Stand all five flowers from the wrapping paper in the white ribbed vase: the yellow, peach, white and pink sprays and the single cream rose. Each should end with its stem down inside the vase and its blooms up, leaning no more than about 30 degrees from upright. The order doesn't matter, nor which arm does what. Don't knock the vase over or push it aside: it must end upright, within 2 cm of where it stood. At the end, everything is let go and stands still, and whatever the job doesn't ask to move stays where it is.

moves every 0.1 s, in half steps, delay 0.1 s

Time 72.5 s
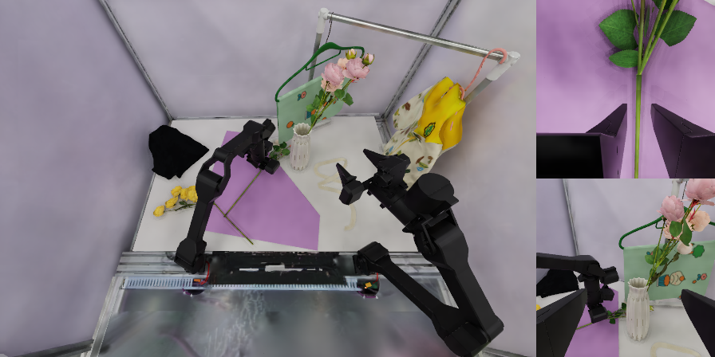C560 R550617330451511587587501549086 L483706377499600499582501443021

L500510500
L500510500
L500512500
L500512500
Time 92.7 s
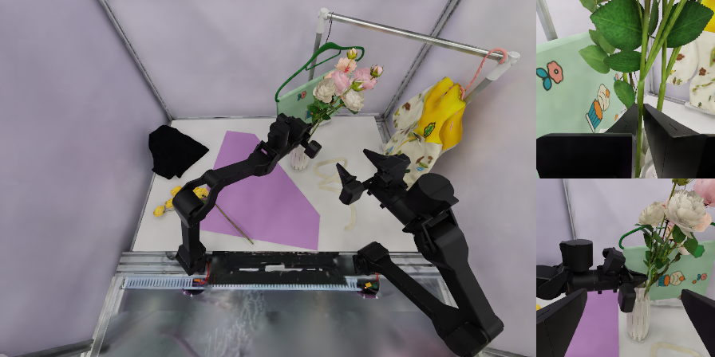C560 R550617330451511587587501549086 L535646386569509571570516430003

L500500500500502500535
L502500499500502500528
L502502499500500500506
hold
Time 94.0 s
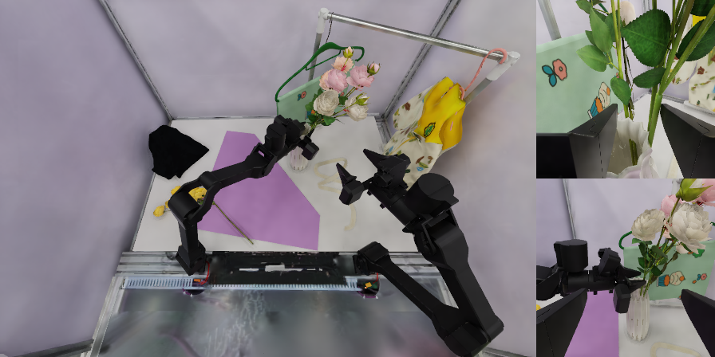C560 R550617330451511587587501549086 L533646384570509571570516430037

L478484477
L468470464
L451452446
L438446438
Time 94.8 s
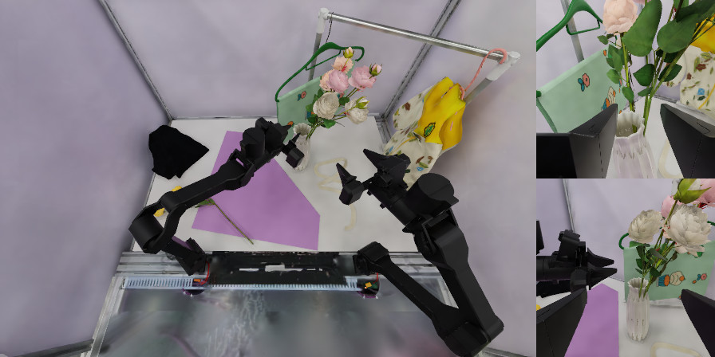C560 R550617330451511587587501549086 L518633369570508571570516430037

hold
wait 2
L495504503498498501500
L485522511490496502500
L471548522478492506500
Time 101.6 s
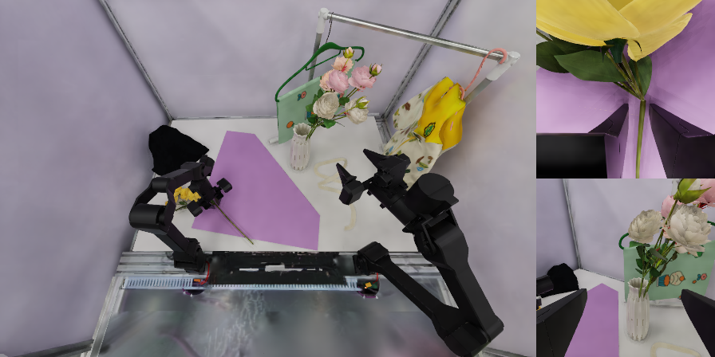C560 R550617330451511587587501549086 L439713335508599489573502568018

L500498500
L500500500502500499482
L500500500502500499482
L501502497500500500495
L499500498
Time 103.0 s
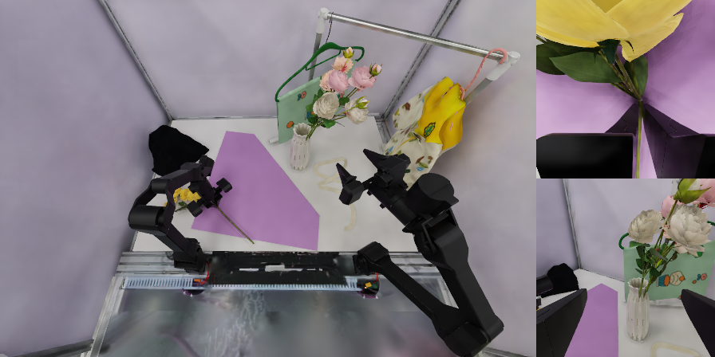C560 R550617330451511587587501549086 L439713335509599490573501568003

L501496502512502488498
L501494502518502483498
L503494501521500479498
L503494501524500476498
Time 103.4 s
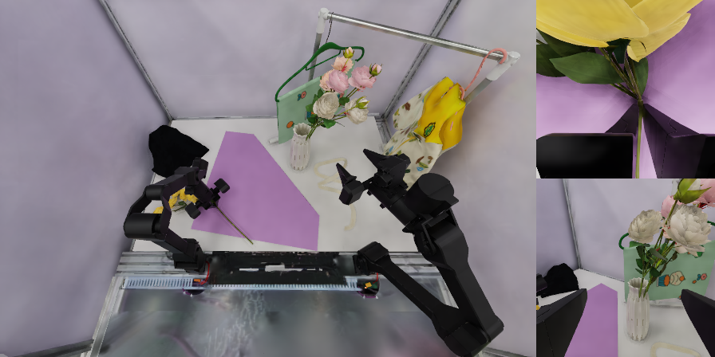C560 R550617330451511587587501549086 L439712335517598499573488568003

L502492504529500471498
L509454505522502481498
L518414505516504492498
L533392509518506501498
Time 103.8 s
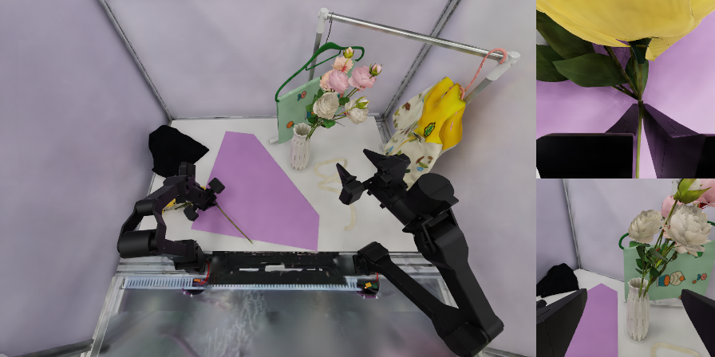C560 R550617330451511587587501549086 L440706336532594514570467563003

L543394511522508501498
L554396517529510500498
L559400517529510502498
L562400520529510502498
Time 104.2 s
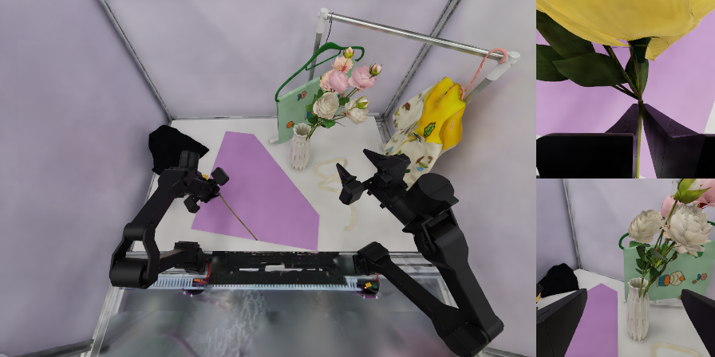C560 R550617330451511587587501549086 L449686338532591526574458553003

L562400520529512502498
L564400519532512503498
L565402521534512502498
L566404522534512502498
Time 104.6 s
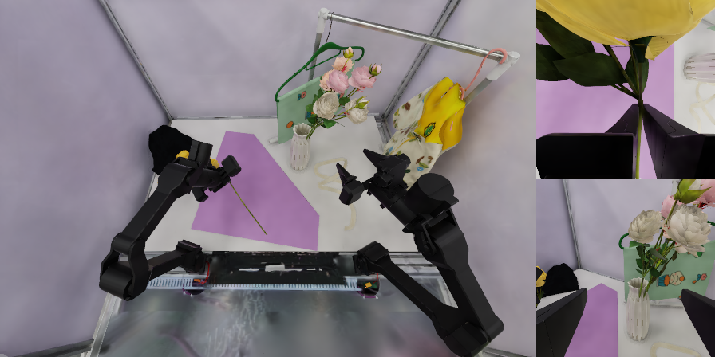C560 R550617330451511587587501549086 L462666342533585542579451537003

L566404522534512502498
L569404521534512502498
L568404523534512502498
L568404523537512503498
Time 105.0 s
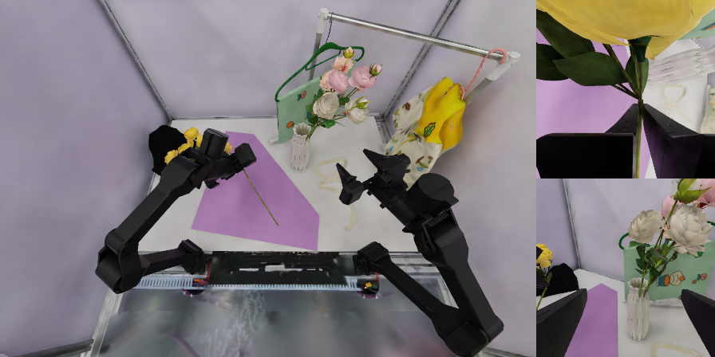C560 R550617330451511587587501549086 L476648346536574557582446518003

L568406523537514505498
L568404523539514504498
L568404523539512504498
L566410524539512504498
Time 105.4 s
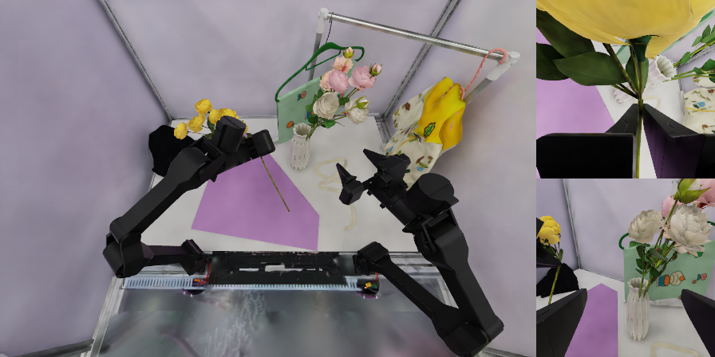C560 R550617330451511587587501549086 L490630351540558570584447496003

L563414526538510506498
L559418528538510506498
L555420528538510506498
L552426531540510506498
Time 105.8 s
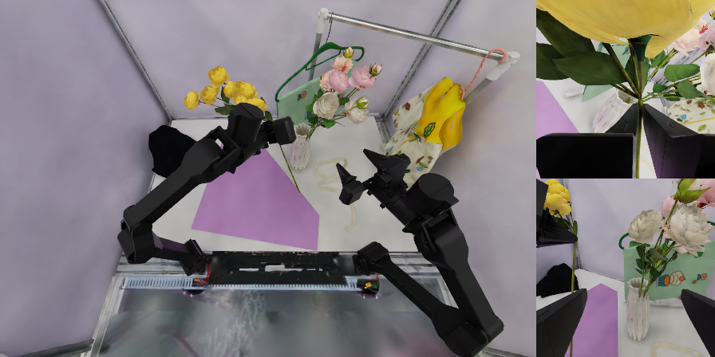C560 R550617330451511587587501549086 L503614357544540580586454476003

L548430533540510506498
L541436536539508508498
L537442538539508508498
L531448538539506508498
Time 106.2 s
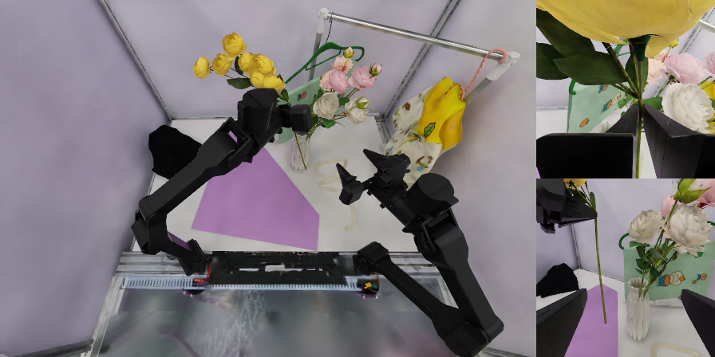C560 R550617330451511587587501549086 L513602364548520585585468459003

L528452538539506508498
L521456536539506508498
L519460535540504510498
L512468530535504508498
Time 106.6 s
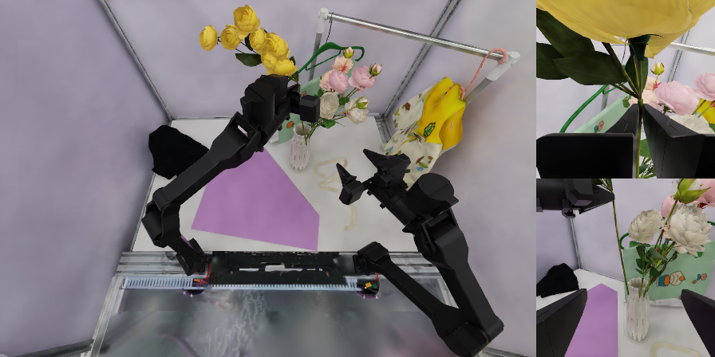C560 R550617330451511587587501549086 L518594373551500586585485449003

L508478523528502507498
L504484514520502506498
L503488512515502504498
L501492506510500502498
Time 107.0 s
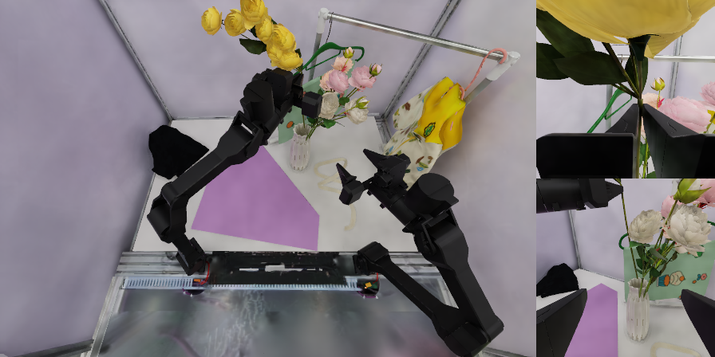C560 R550617330451511587587501549086 L520590378553488584585498447003

L499492503507500501498
L500496500
L500496500
L499496498
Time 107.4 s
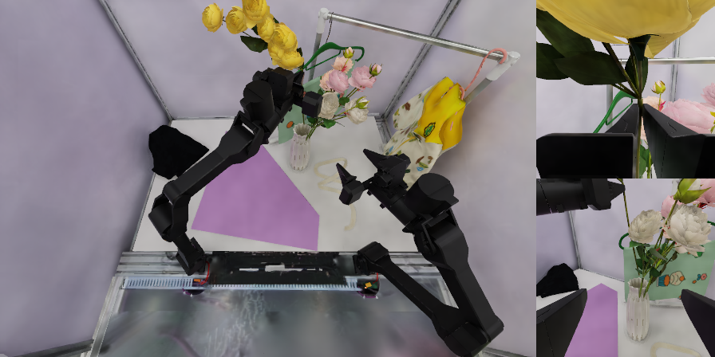C560 R550617330451511587587501549086 L520590379553486584584501446003

L499496498
L499496498
L499496498
L499496498
L497496499
hold
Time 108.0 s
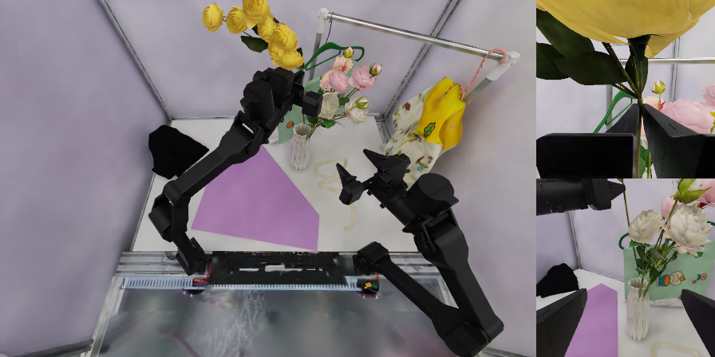C560 R550617330451511587587501549086 L521590379553485583584501446003

hold
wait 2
L497510497
L490522493
L493518494
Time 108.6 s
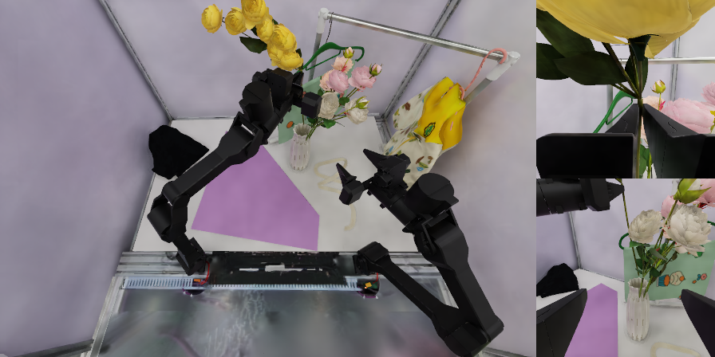C560 R550617330451511587587501549086 L520591378553485583584501446003

L497518499
L500524500
L500530500
L498530501
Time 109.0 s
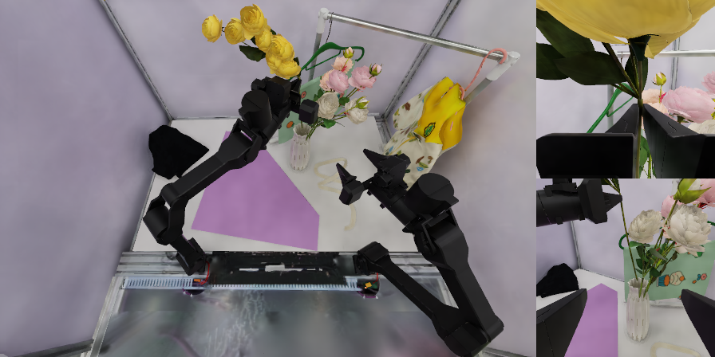C560 R550617330451511587587501549086 L519595378553485583584501446003

L498528501
L499530503
L500530500
L500520500
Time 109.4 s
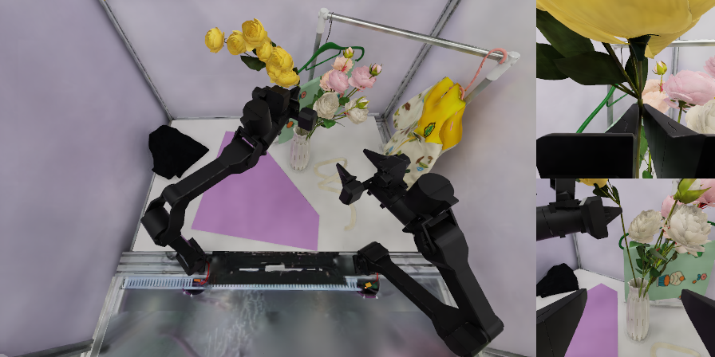C560 R550617330451511587587501549086 L519601378553485583584501446003

L502520504
L503522507
L508528507
L509530509
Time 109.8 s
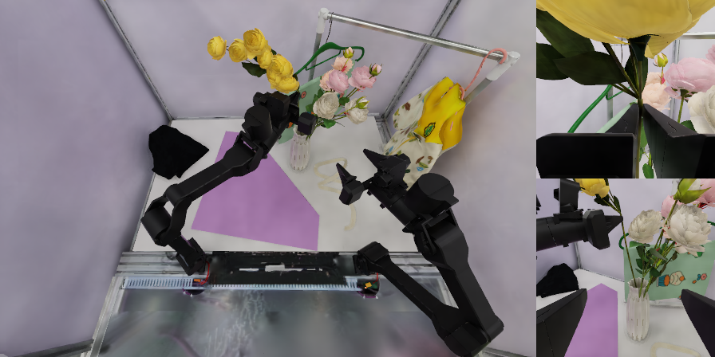C560 R550617330451511587587501549086 L519606378553485583584501446003

L506528508499500503498
L506528508
L508528507496500502498
L505520506
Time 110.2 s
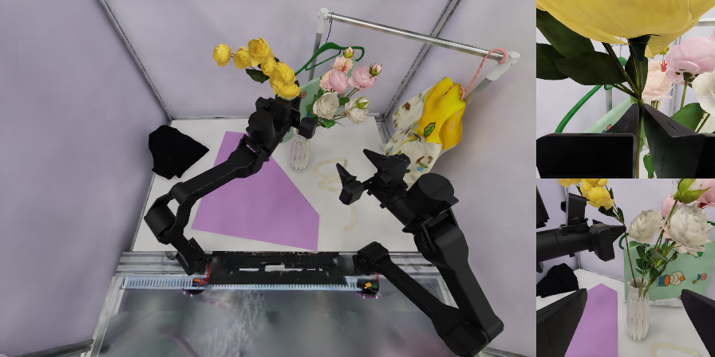C560 R550617330451511587587501549086 L521612380553487583584502446003

L505520506
L506526508499500503498
L507528510497500503498
L509528509
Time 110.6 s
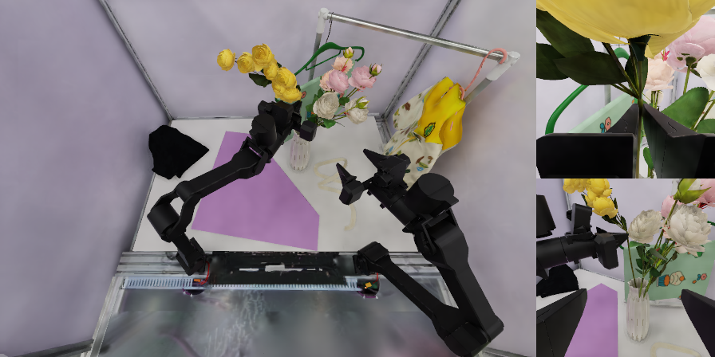C560 R550617330451511587587501549086 L522616381554488584584502446003

L509528509496500502498
L507528510495498503498
L509528509
L506520508
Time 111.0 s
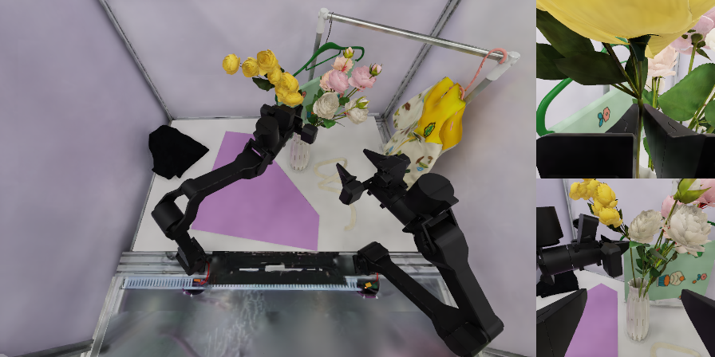C560 R550617330451511587587501549086 L524622383554491584584503446003

L503522505
L502524504498500501498
L503530505
L503530505
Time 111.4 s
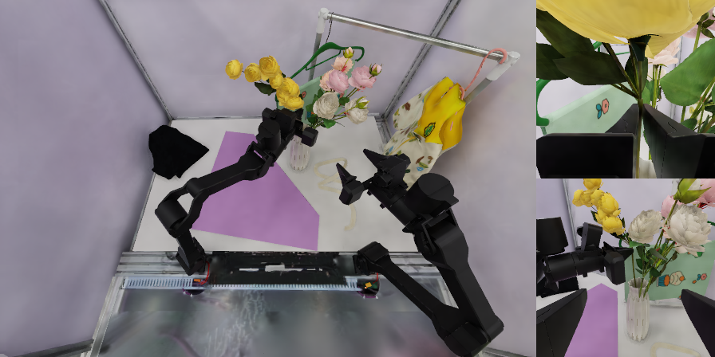C560 R550617330451511587587501549086 L524627384553493584585503447003

L504530505
L504530505
L503530505
L502522504
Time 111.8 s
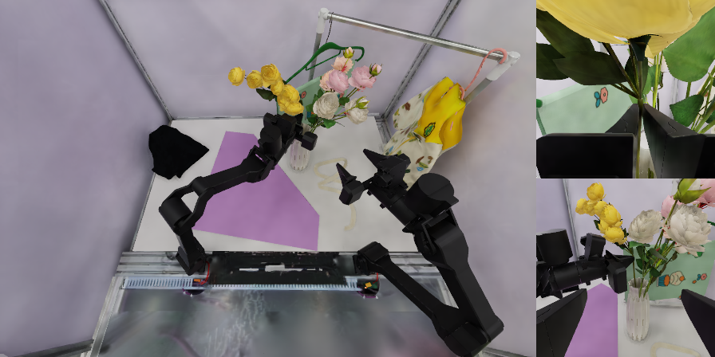C560 R550617330451511587587501549086 L525633385553493584585503447003

L501520502
L501522502
L501524502
L501522502
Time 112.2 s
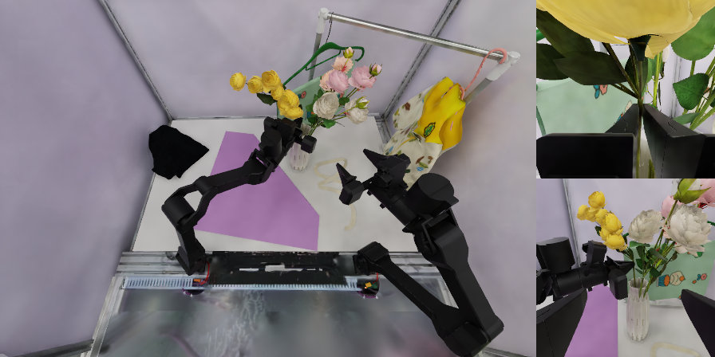C560 R550617330451511587587501549086 L525637385553493584585503447003

L501518502
L501516502
L501516502
L500516500
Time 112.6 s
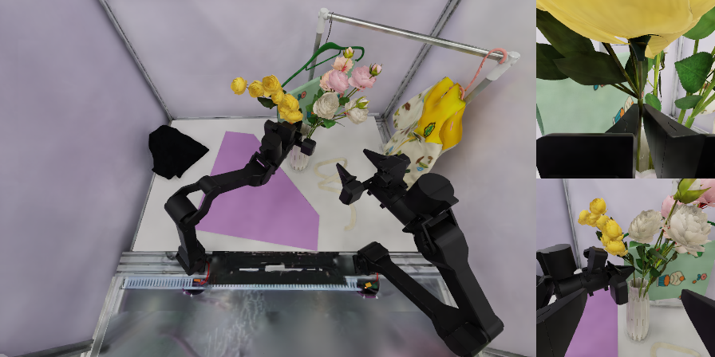C560 R550617330451511587587501549086 L525641385553493584585503447003

L501514502
L501510502
L501512502
L500510500
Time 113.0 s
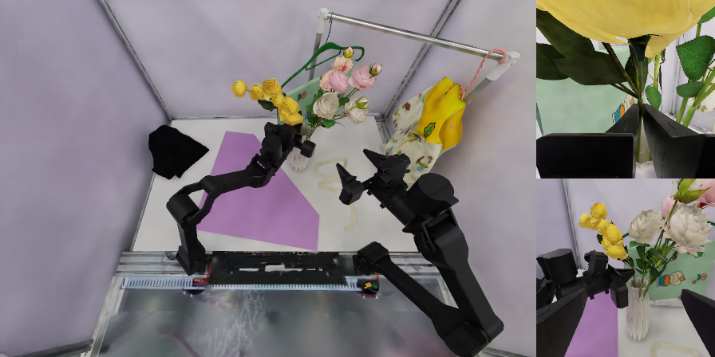C560 R550617330451511587587501549086 L525643385553493584585503447003

L500510500
L500510500
L501510502
L501508502
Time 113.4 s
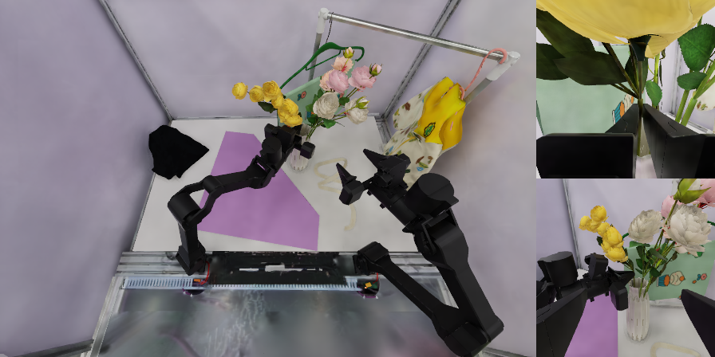C560 R550617330451511587587501549086 L525645385553493584585503447003

L500506500
L498506501
L500510500
L503510501
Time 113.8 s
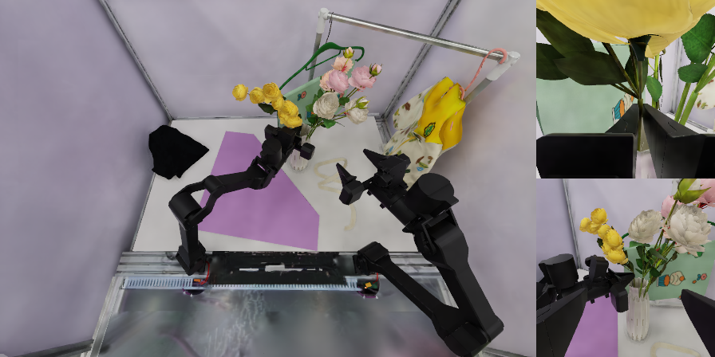C560 R550617330451511587587501549086 L525646385553493584585503447003

L501510502
L498506501
hold
hold
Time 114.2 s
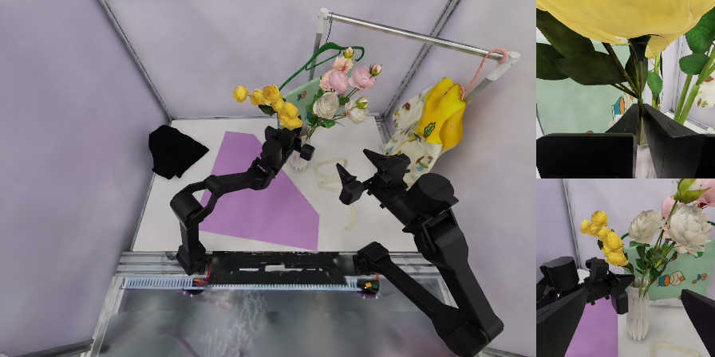C560 R550617330451511587587501549086 L525648385553493584585503447003

hold
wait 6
L500498500502500499533
L500500500501500502533
L500502500501500502525
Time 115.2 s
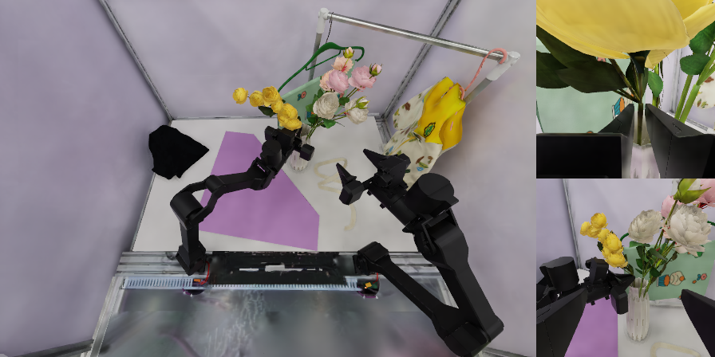C560 R550617330451511587587501549086 L525648385553492584585502447020

hold
hold
hold
hold
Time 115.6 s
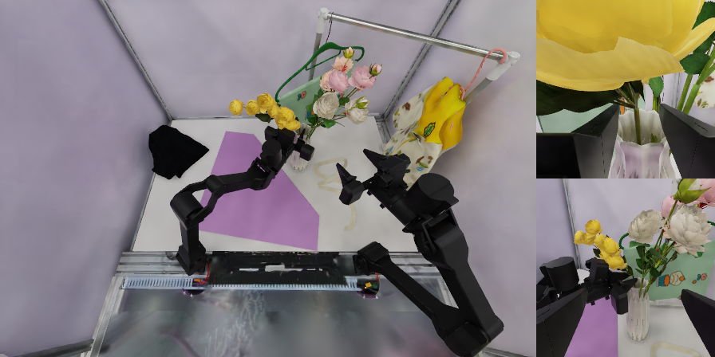C560 R550617330451511587587501549086 L525648385553492584585503447035

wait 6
L493498494
L476496478
L456496457
L436498439
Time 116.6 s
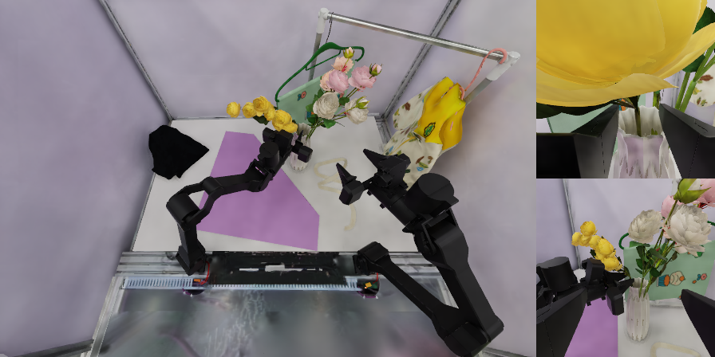C560 R550617330451511587587501549086 L522648382553493584585503447035

L426504426497500499500
L423512423
L428518430
L442516441
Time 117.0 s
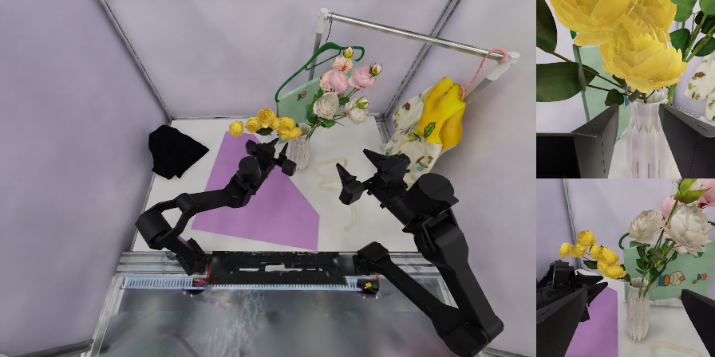C560 R550617330451511587587501549086 L507648368553493584585503447035

L463512464
L484506485
L497500497
hold
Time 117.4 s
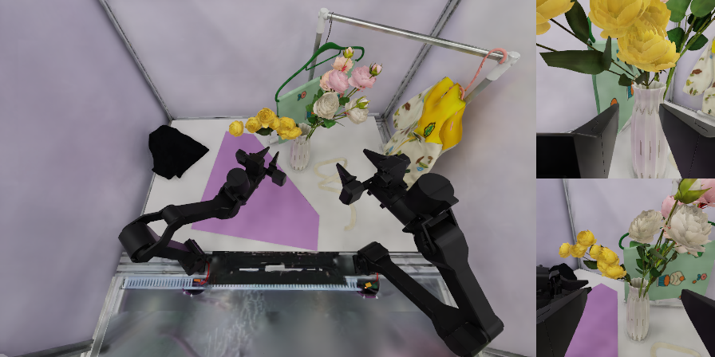C560 R550617330451511587587501549086 L501650362553493584585503447035

hold
hold
hold
hold
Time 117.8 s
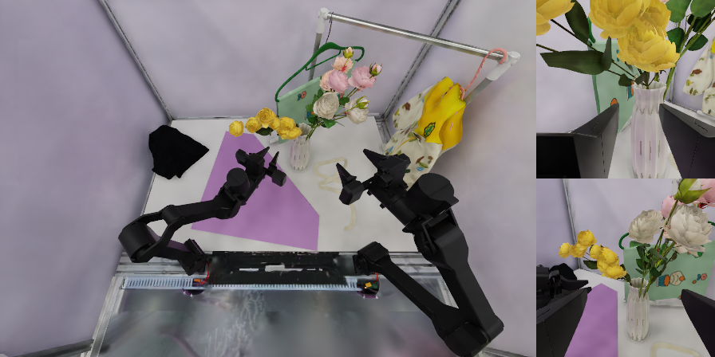C560 R550617330451511587587501549086 L501650362553493584585502447035

hold
hold
hold
hold
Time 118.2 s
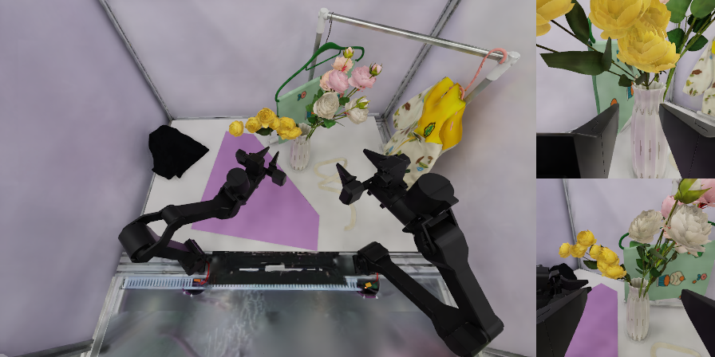C560 R550617330451511587587501549086 L501650362553493584585502447035

hold
hold
hold
hold
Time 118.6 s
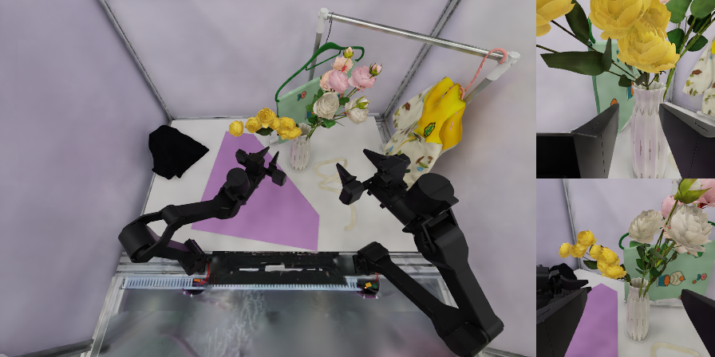C560 R550617330451511587587501549086 L501650362553493584585502447035

done
